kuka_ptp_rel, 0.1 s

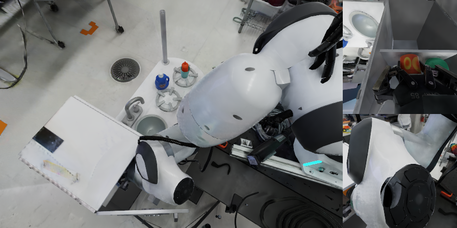R joints 38 47 2 -108 -118 152 145, 535 403 243, 70 7 -71, -10 100 0, 63. Camera 296 435 1062, 22 -33 -92, -83 -56 0

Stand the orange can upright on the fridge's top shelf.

GRIP(22.8)
